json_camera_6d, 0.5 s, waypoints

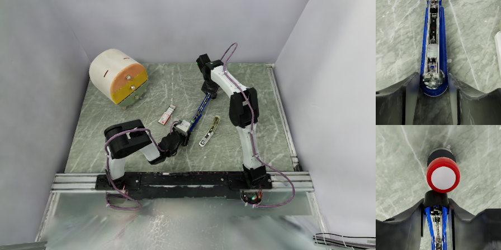R 122 -172 1075, 22 13 97, 85 46 -26, 28. L -6 31 1016, 50 -59 63, 85 48 -22, 37. Camera 936, 1 -46 -89
{"right": {"position": [0.122, -0.172, 1.075], "rotation": [0.481, -0.877, 0.007, 0.849, 0.463, -0.255], "gripper": 0.028}, "left": {"position": [-0.006, 0.031, 1.016], "rotation": [0.168, -0.643, -0.747, 0.847, 0.482, -0.224], "gripper": 0.037}}

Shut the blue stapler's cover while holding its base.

{"right": {"position": [0.109, -0.171, 1.028], "rotation": [0.487, -0.873, 0.017, 0.847, 0.468, -0.251], "gripper": 0.021}, "left": {"position": [-0.006, 0.031, 1.015], "rotation": [0.170, -0.643, -0.747, 0.846, 0.483, -0.224], "gripper": 0.031}}
